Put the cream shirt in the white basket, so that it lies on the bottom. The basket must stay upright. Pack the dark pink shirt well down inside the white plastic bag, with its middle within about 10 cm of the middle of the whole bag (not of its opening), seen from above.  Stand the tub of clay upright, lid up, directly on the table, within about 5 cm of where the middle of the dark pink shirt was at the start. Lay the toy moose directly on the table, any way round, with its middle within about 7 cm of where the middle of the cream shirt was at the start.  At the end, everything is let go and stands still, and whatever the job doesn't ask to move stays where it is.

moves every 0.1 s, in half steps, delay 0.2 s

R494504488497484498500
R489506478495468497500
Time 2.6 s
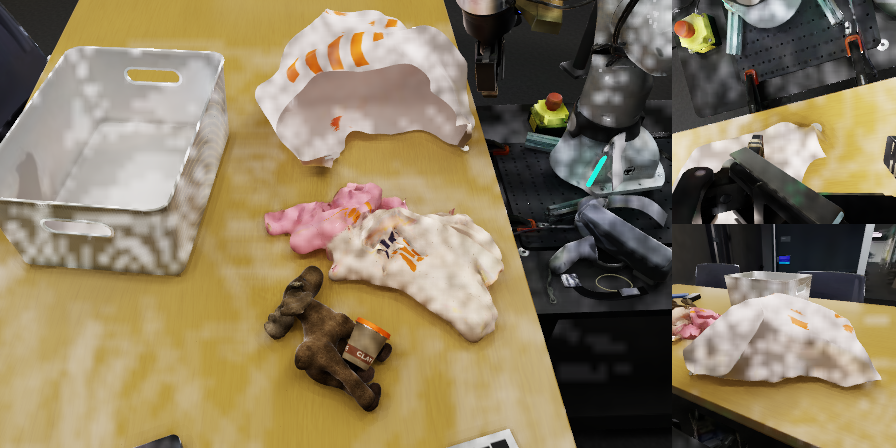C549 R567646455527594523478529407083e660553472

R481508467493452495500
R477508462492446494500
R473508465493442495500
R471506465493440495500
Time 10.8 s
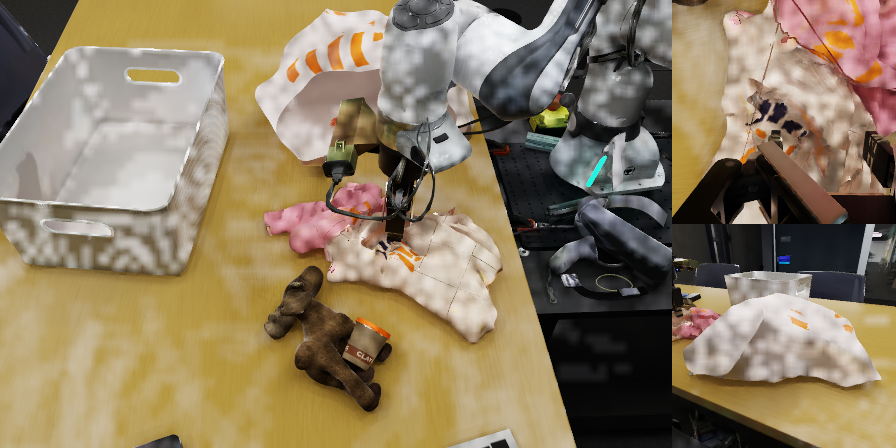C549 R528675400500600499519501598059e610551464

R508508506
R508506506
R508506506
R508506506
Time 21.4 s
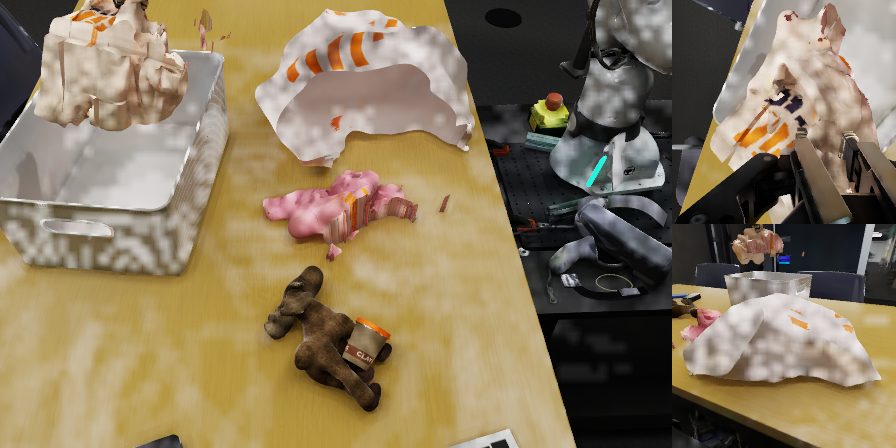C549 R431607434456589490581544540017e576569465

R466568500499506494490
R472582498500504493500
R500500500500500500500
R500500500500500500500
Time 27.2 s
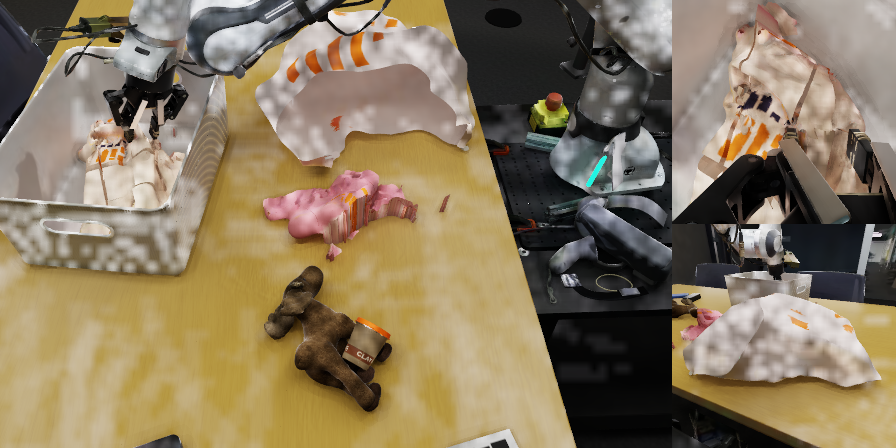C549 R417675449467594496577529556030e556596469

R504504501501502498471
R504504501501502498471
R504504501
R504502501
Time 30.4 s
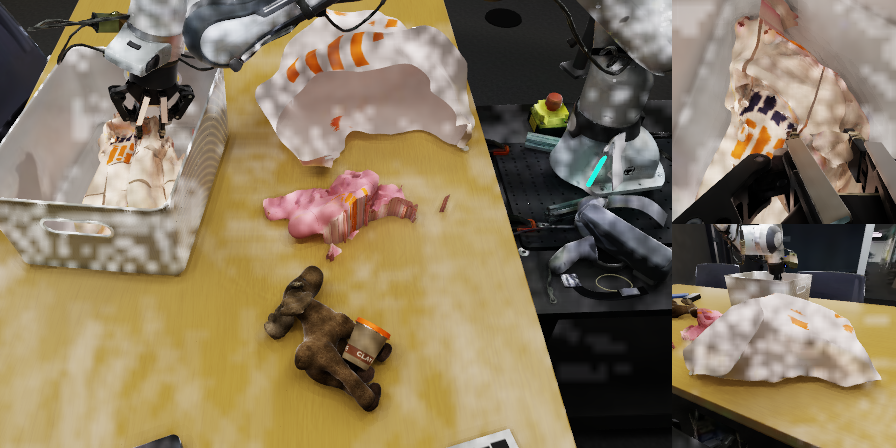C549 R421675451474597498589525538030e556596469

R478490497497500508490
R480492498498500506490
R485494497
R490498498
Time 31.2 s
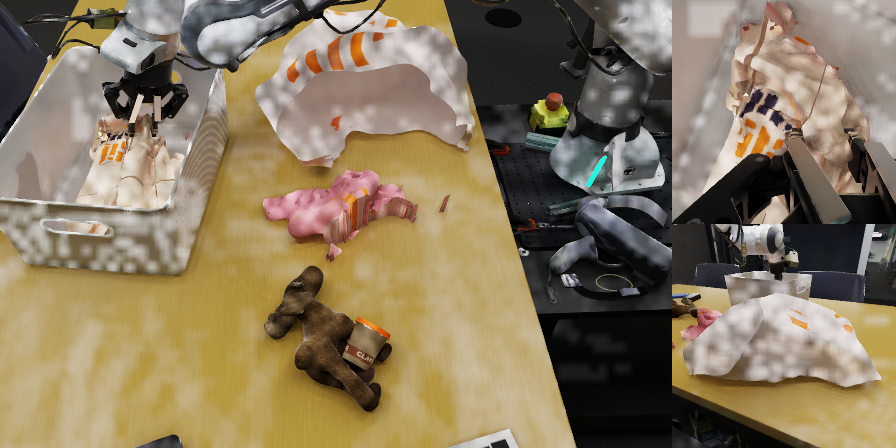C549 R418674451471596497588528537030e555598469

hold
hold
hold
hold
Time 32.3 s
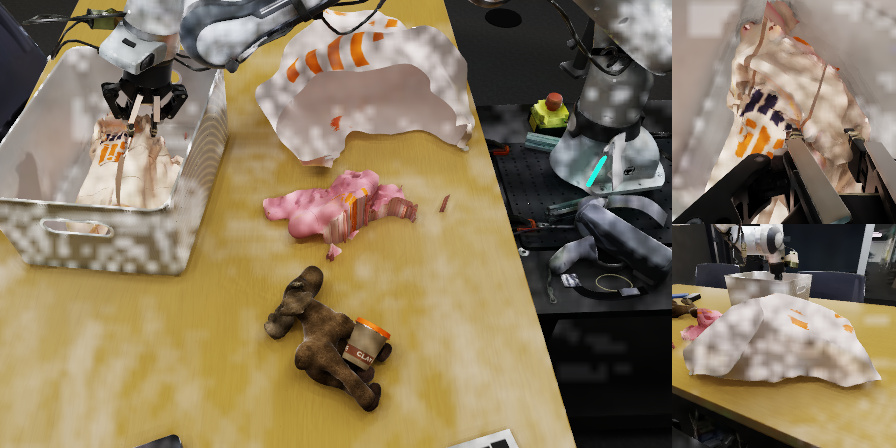C549 R418674451471596497588528537038e555598469

R503500499500500500520
R503500499500500500512
hold
hold
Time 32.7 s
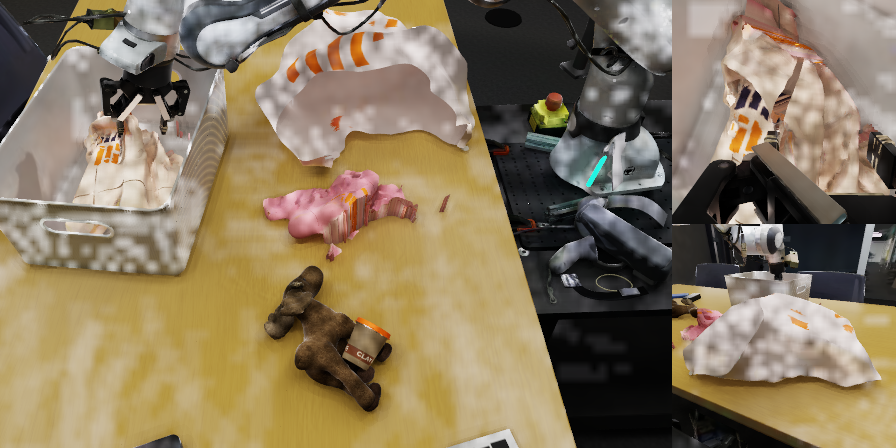C549 R418674451471596497588528538067e555598469

hold
hold
R504500501
R504500501
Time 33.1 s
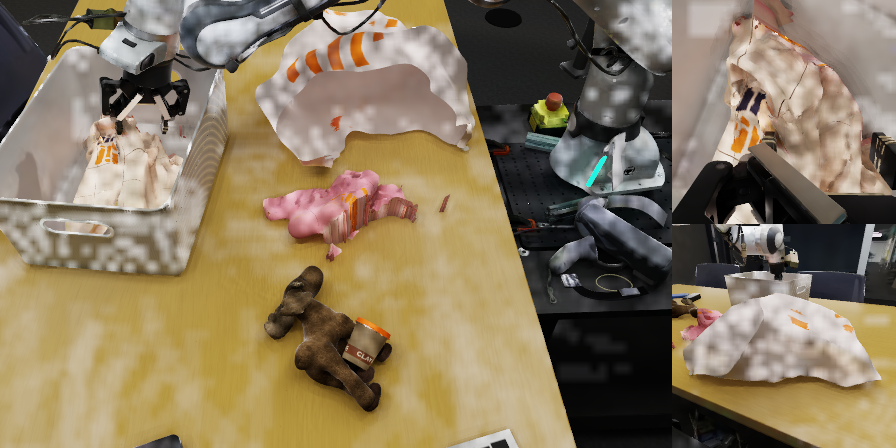C549 R417674451471596497588528538067e555598469

R504498501
R504498501
R506450502500498500500
R510402502501494503500
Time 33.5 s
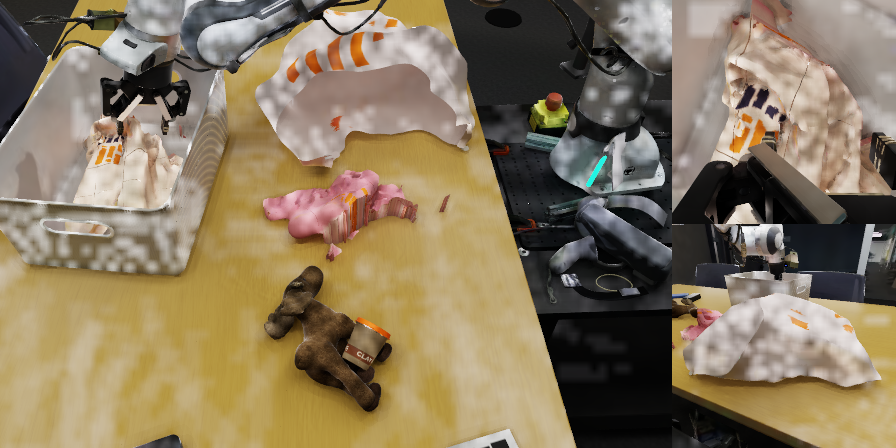C549 R418675451471596497588528538067e555597469

R515360503502492504500
R525340503502492501500
R544340499502490501500
R558350494502490501500
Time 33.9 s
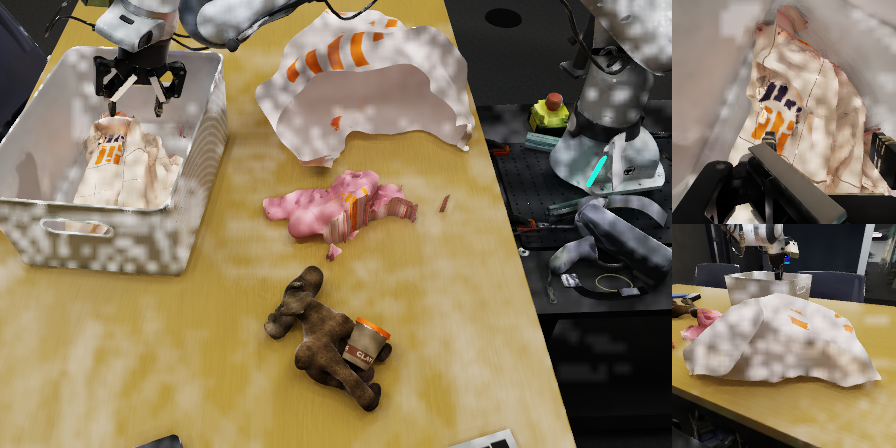C549 R417658451467594496586532540067e559591469

R572392487510480502516
R585428483519470504516
R598466478528464505513
R601490473532460510505
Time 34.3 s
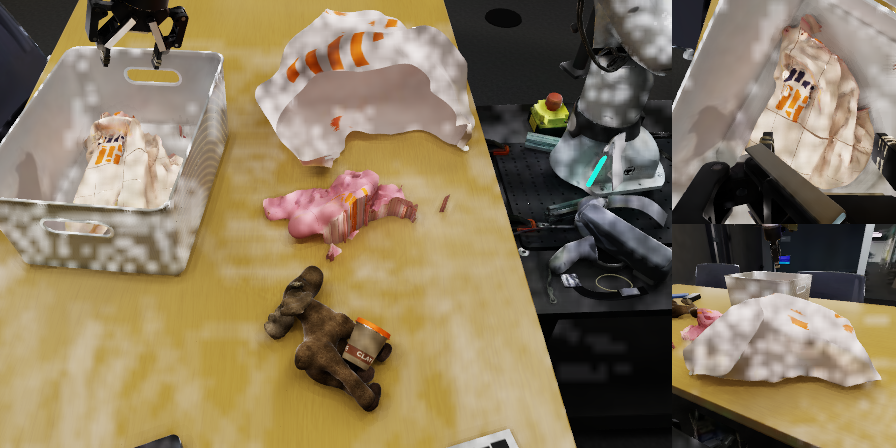C549 R424637449464593496581534548079e567578470

R607506469534458511500
R612512468534458511500
R595512478528468509500
R594510477525468510500
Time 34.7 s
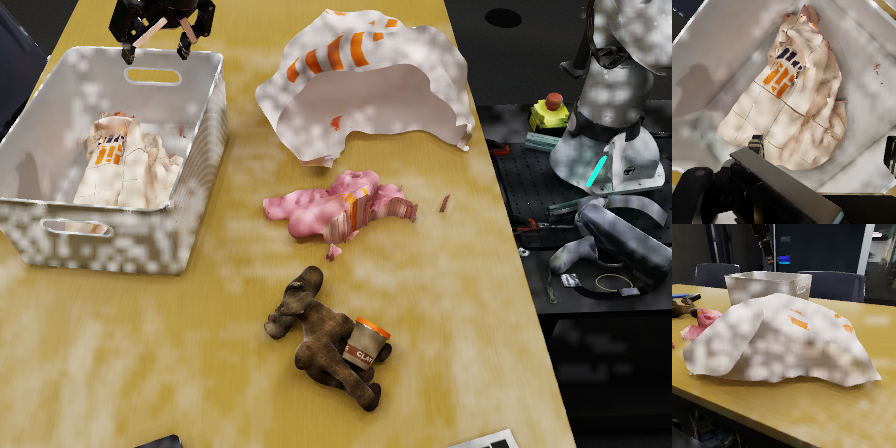C549 R436636444459591502568529567083e579566469

R592506476526466511500
R577504480522470510500
R580502475524468512500
R583502472525466513500
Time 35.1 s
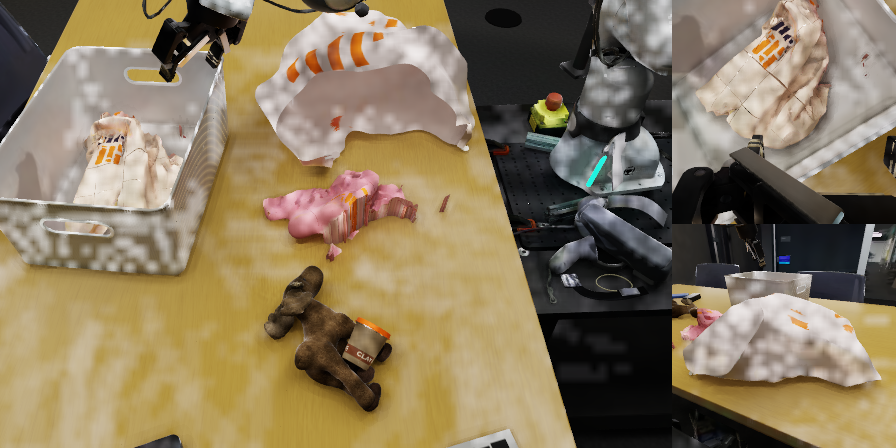C549 R449638440454589505555524580083e590558470

R569500475524470512500
R574500471524470512500
R578498469525466513500
R563496473521472512500
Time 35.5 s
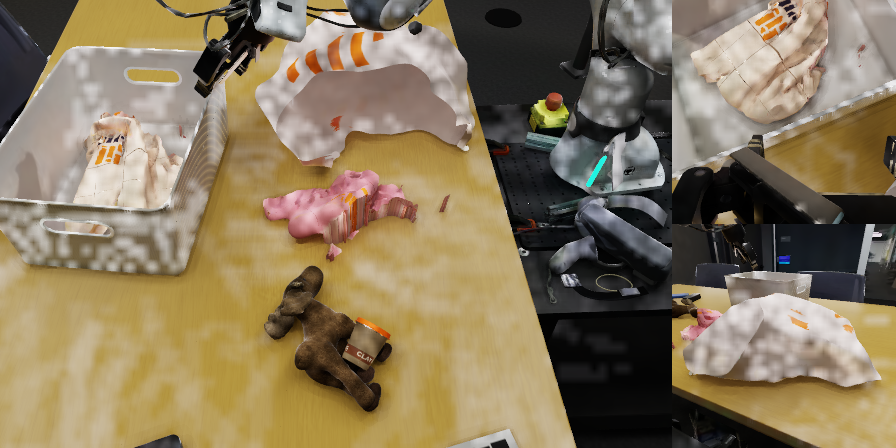C549 R460640437449586507541517590083e600554470

R569496470522470513500
R573496468524468514500
R561494472521472512500
R567496466520472514500
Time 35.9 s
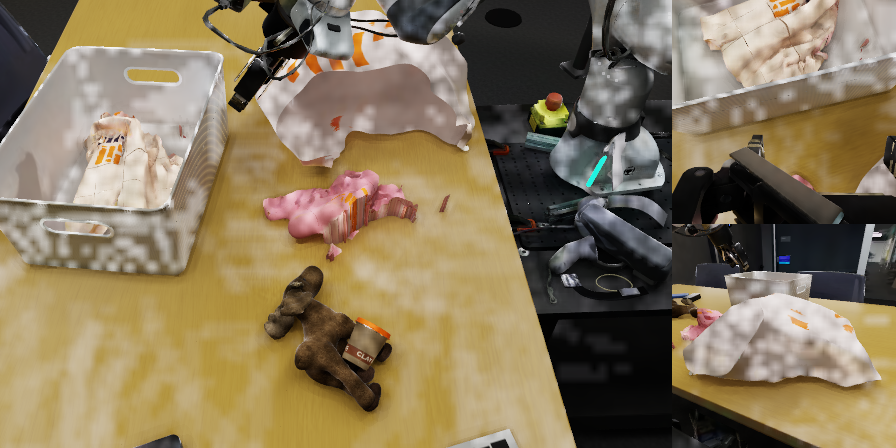C549 R471641433444582508525507597083e608551471

R570496466521470515500
R558494469517476514500
R562502467520474514500
R564504467523470516500
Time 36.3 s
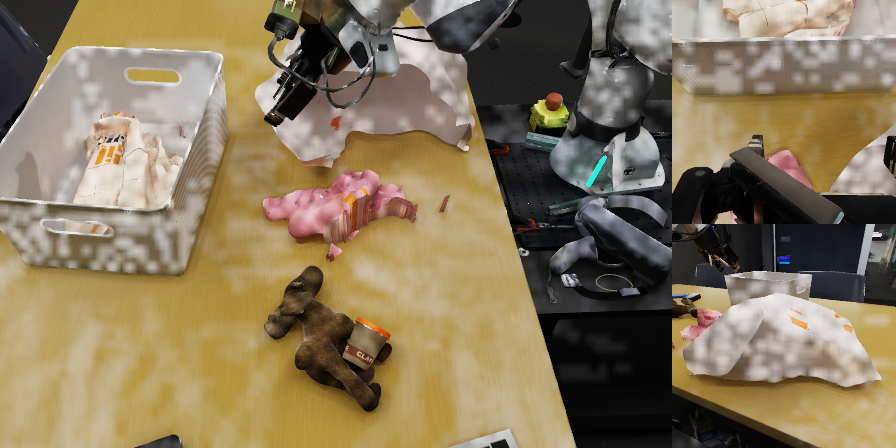C549 R482643429439579507509497600083e616549473

R548502470517476514500
R551510469511478515500
R552516468507478517500
R551518469506480516500
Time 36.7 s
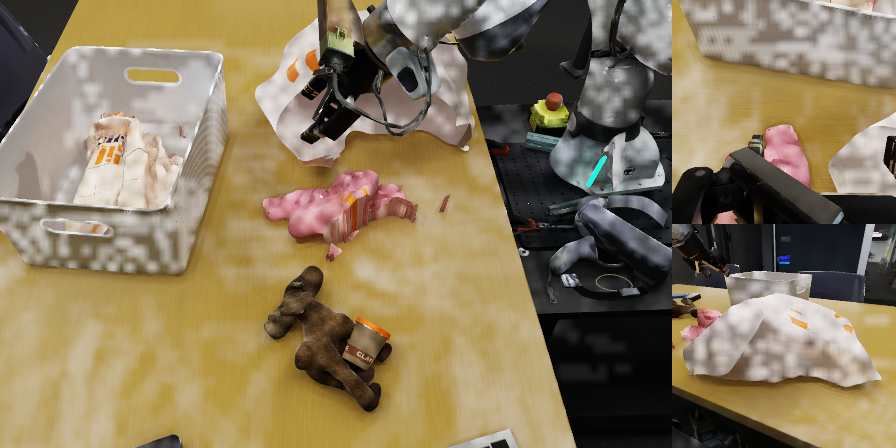C549 R492647425434575506494487599083e622548473

R551528469499482516500
R548534470493484517500
R545538470490486518500
R532530476491490513500
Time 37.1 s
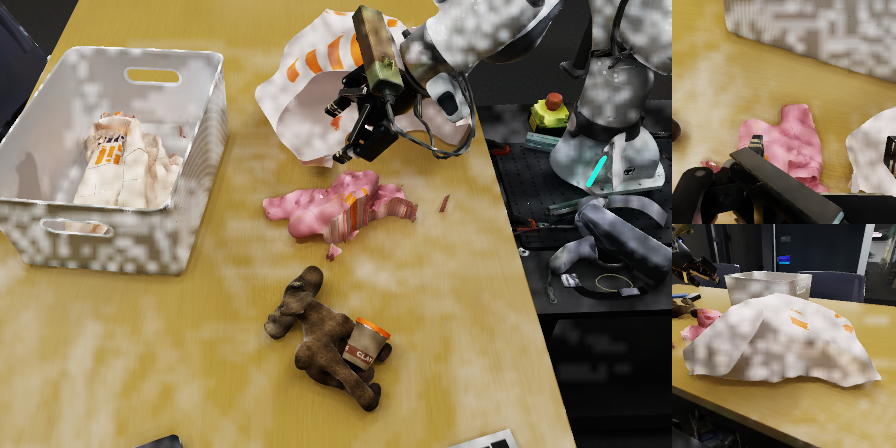C549 R503653421429571499484484597083e625548473

R520524475489492512500
R508518474489492512500
R504516473489492512500
R499514473490494510500
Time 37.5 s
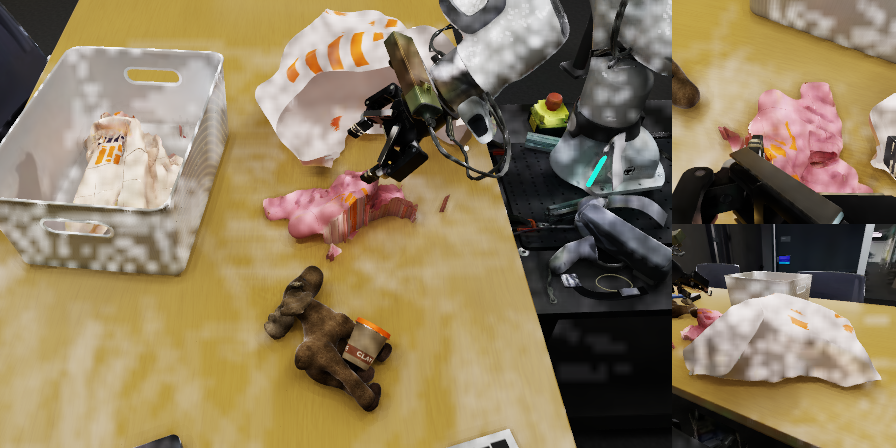C549 R511661419426567494478486597083e626548473

R494510469492494509500
R489506470492496509500
R483502471493496510500
R479500474493498510500
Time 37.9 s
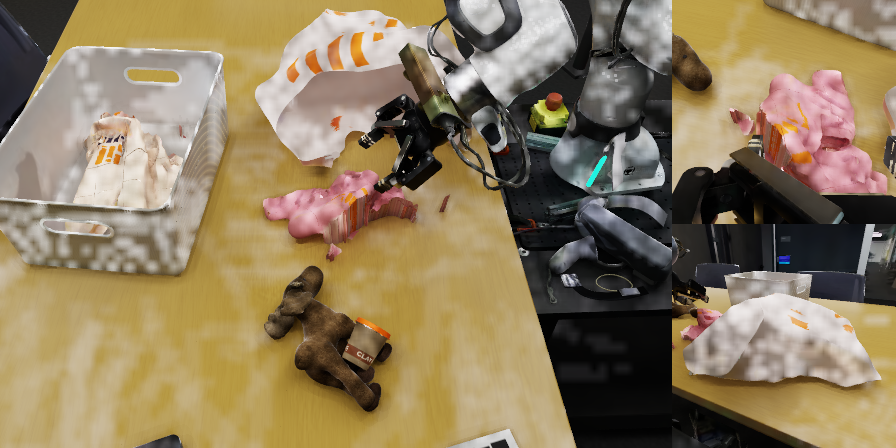C549 R515665418426566489475488596083e625548473

R478500475493498510500
R478500475493498510500
R475496476493498510500
R473492476496500509500
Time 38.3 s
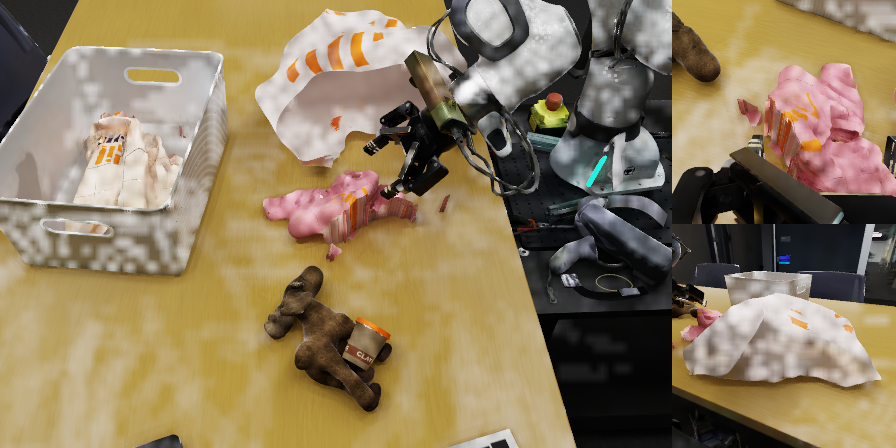C549 R517668418426566487473489596083e625548472

R470488477496500509500
R467486477496500509500
R467484477494500508500
R467484477494500508500
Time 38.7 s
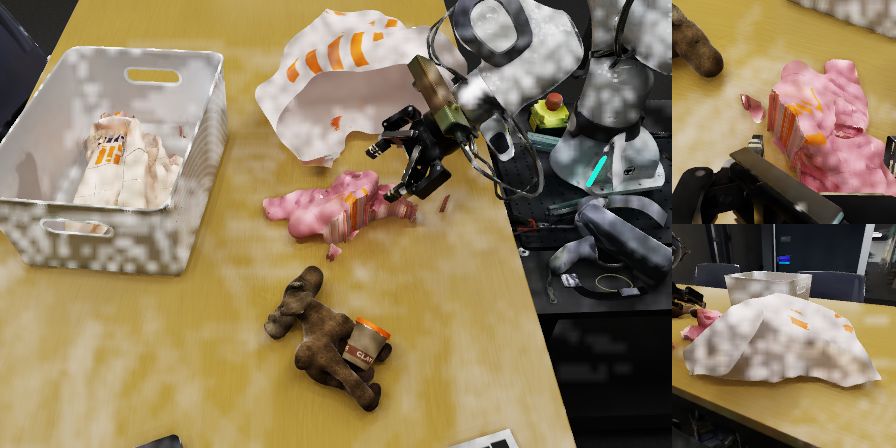C549 R518669418426565486473489596083e624548472

R470486477495500507500
R475490480
R485496487
R492500494
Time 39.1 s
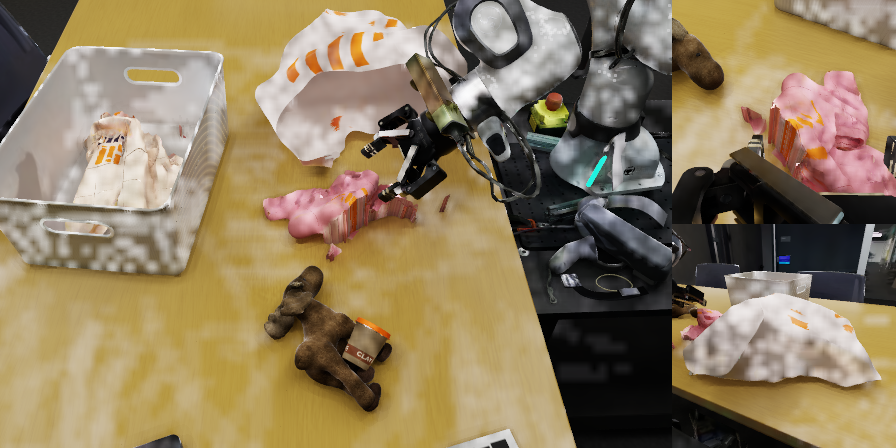C549 R514667415423562486474490596083e623548472

hold
hold
R502498504
R502498504
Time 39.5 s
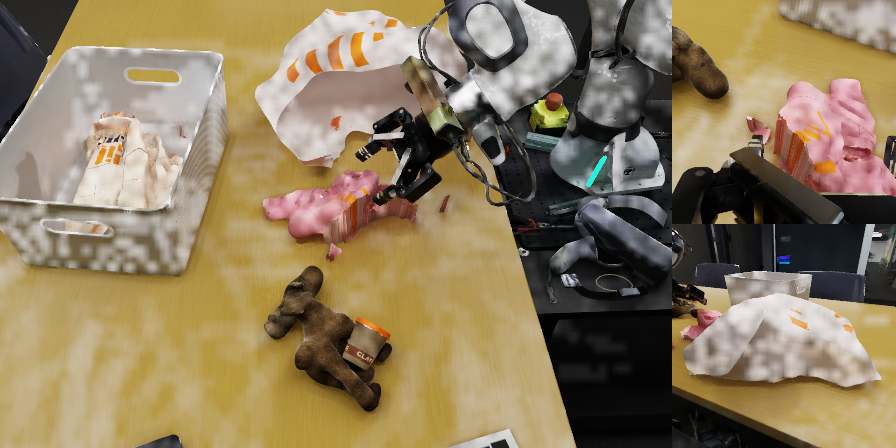C549 R513667414423562485473490596083e621548471

R502498504
R502498504
R502498504
R502498504
R502498504
R502498504
R486518500
R472534498501500503500
R469540496
R470552491
R473554486
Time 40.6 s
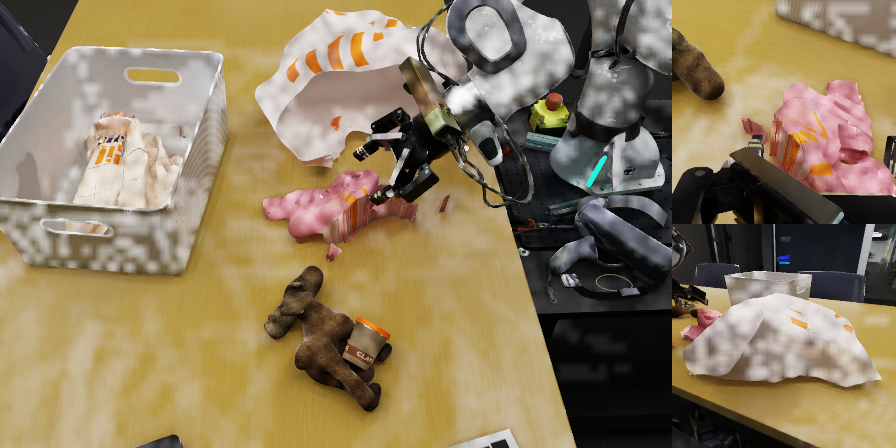C549 R511668415422561486474489596083e619548470

R476552486
R481540485
R486536485
R489530488
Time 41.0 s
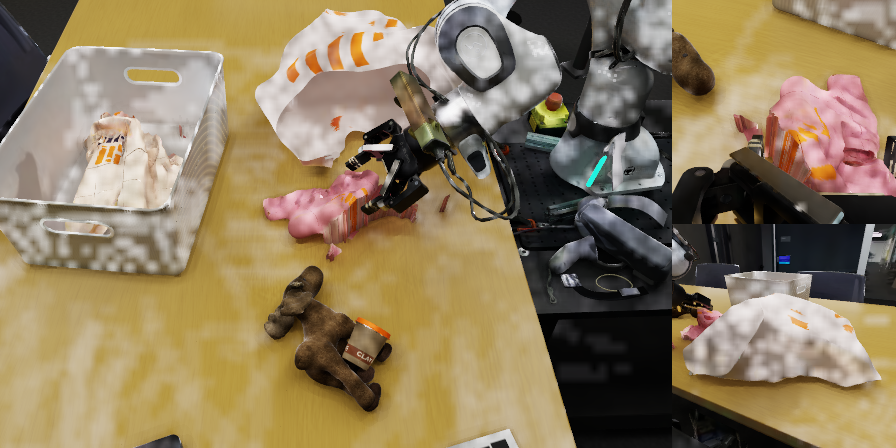C549 R509675416422561486474489596083e613550469

R491528489
R492528490
R492528490
R492530490
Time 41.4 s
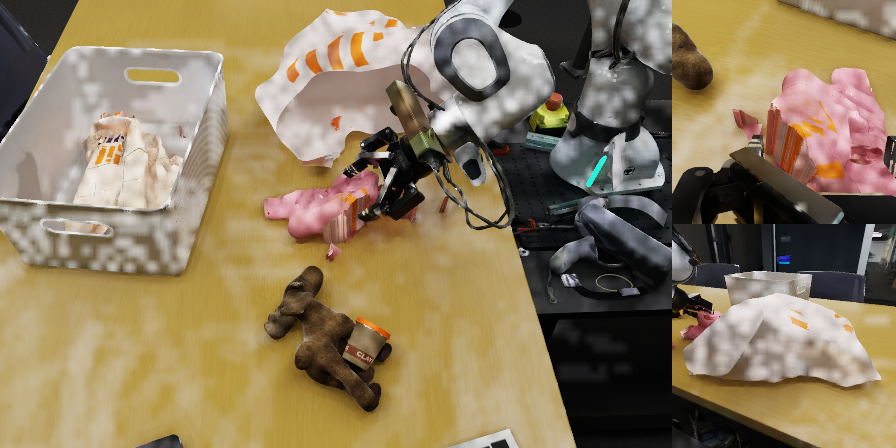C549 R508678415422561486474489596083e610551468

R494524491
R495518489
R495514489
R495510489
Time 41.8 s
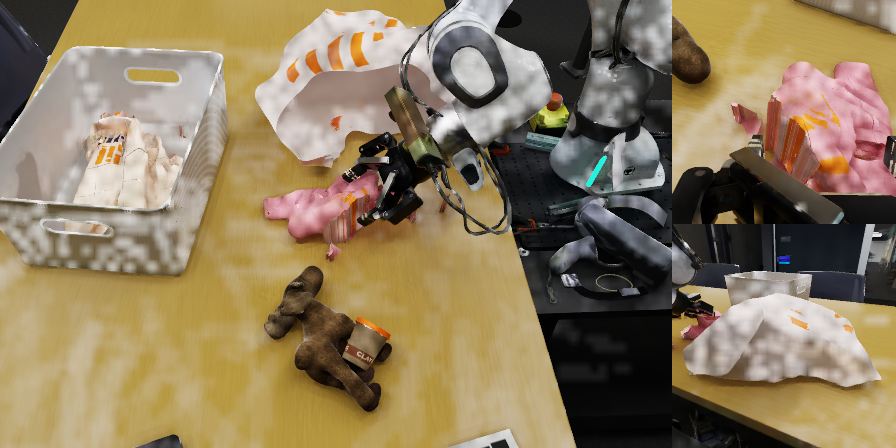C549 R508680416422561486474489596083e608551467

R495508489
R495508489
R494508491
R496508492
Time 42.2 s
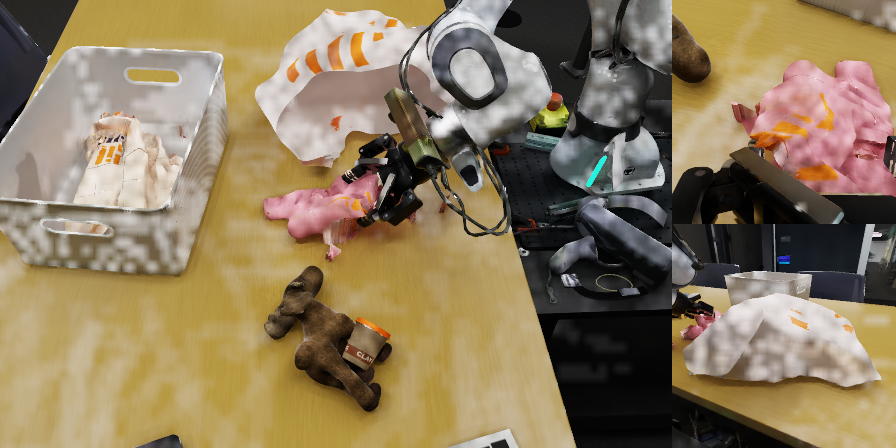C549 R508680415422561486474489596083e607551467

R499506494
R499504497
hold
hold
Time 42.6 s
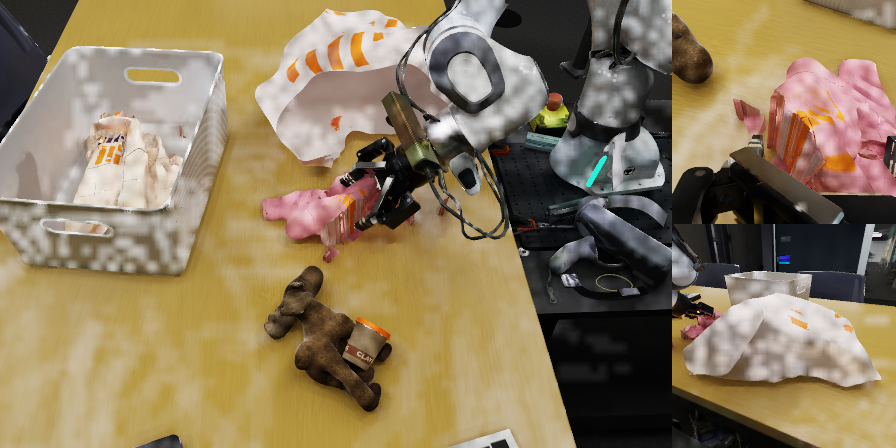C549 R507681414422561485474490596083e606552467

hold
hold
hold
hold
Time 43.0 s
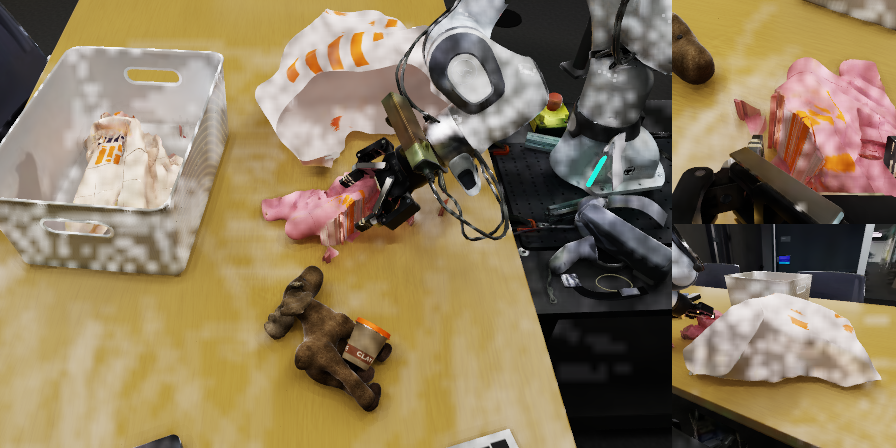C549 R507681414422561485474490596083e606552466

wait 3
R503500502500500500460
R503500502500500500460
R503500502500500500460
R504502501500500500460
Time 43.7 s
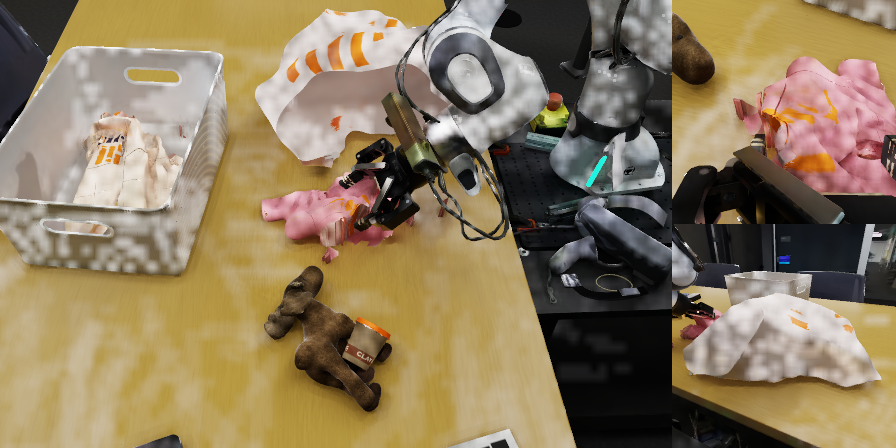C549 R507681414422561485474490596071e606552466

R506506502499500497460
R505508503499502497460
R504510508501502498460
R506514509502502497465
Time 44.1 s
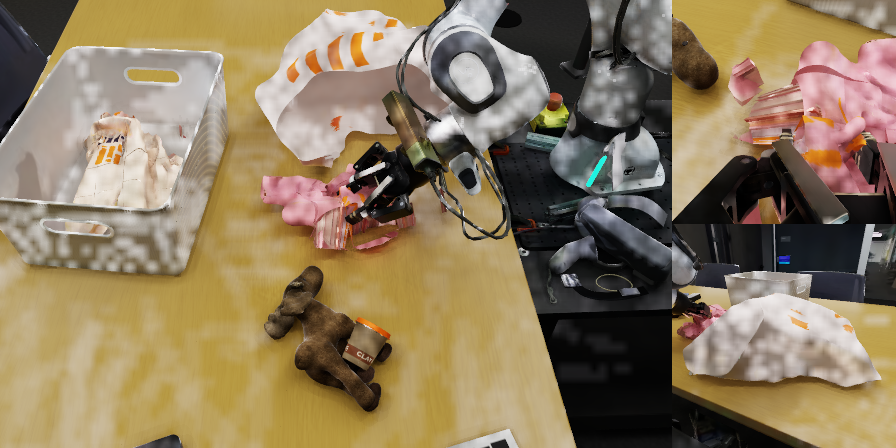C549 R506680413422560484473490596035e606552467

R507516507502500497466
R507514507502500497466
R507514507
R507514507
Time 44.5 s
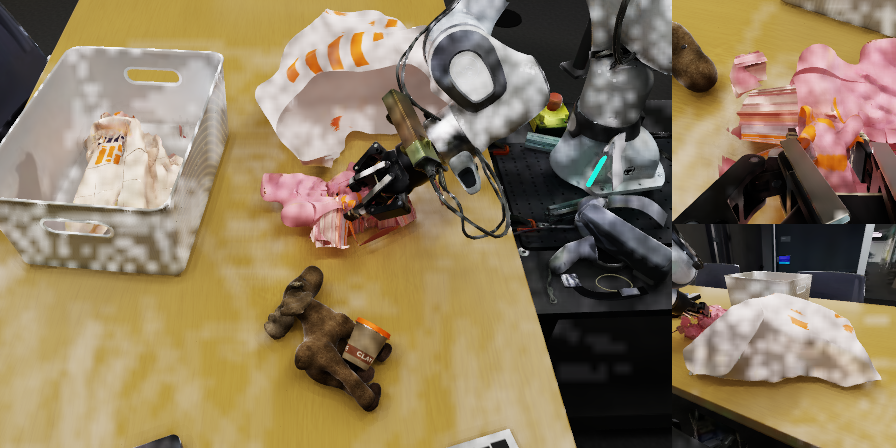C549 R506680413422560485474490596035e607552467

R505514506
R505514506
R510504500
R512494494
R515484486
R518474481
R527432475502506497490
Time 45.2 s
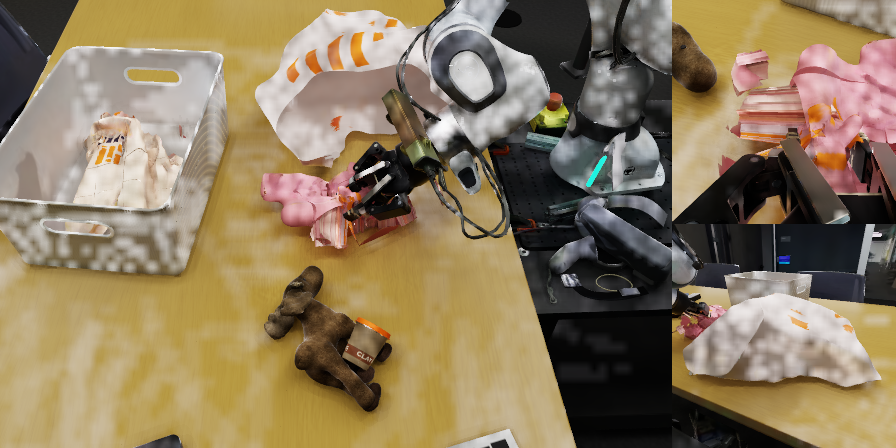C549 R507680413422560485474491596035e607551467

R534388472504512498490
R537372485503522502490
R542366500503528507490
R539396515503536509490
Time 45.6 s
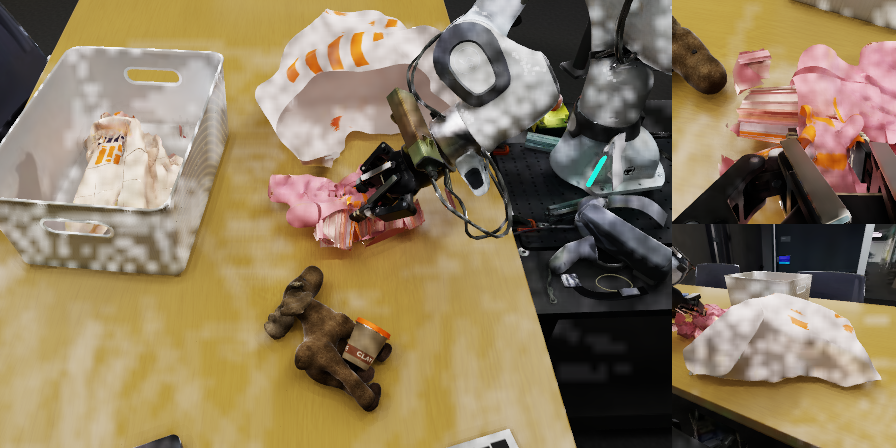C549 R510673409424564491481492598035e613550467

R531424526506544512490
R523448530508548510490
R518462527509548508490
R513468524507548507490
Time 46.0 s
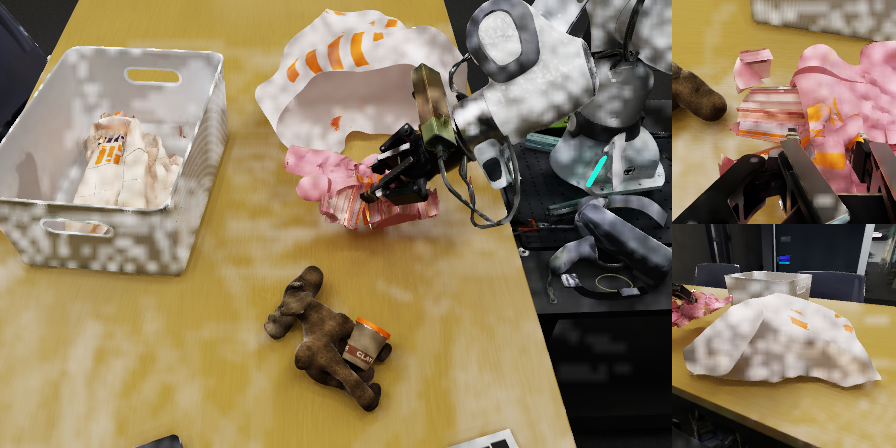C549 R515664410422562507503492600035e623548469

R510470521507548507490
R506472516505550506490
R505476511504552505490
R505482506499552504490
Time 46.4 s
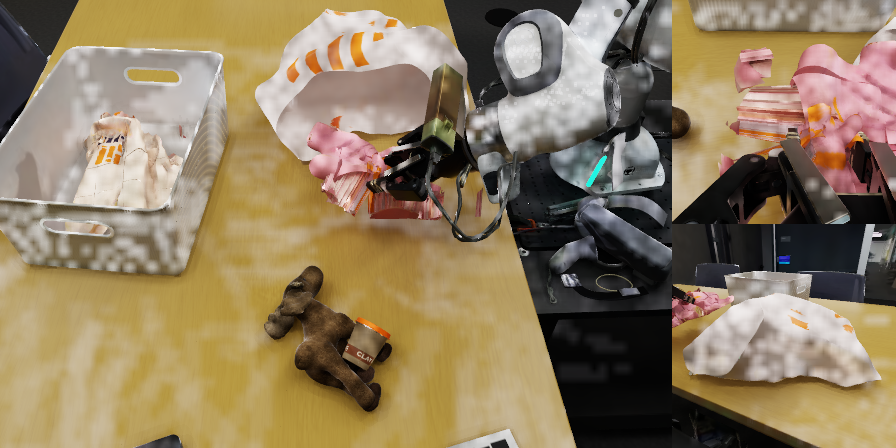C549 R518662415425559528528490595035e624548467

R505488503499552504490
R507490505499554504490
R508490506499554504490
R509492504498556503490
